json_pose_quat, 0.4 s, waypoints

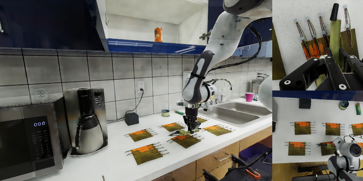R 433 -90 50, 2 -1 -100, -98 18 -2, 18. Camera -46 487 424, 91 -39 -13, -40 -91 -5
{"arm": {"position": [0.433, -0.090, 0.050], "rotation": [0.006, -0.639, 0.769, -0.009], "gripper": 0.018}}

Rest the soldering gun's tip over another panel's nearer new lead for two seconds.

{"arm": {"position": [0.424, -0.010, 0.060], "rotation": [-0.002, -0.635, 0.773, 0.001], "gripper": 0.000}}
